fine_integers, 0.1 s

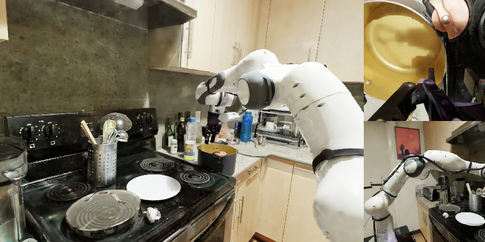R 597 -515 156, 15 -10 -98, 17 98 -7, 46. Camera 86 464 441, 57 -80 -17, -81 -59 6
59745,-51460,15603,2528,29681,-1332,4552

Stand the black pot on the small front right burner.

60571,-51257,15579,2264,29511,-1257,4487
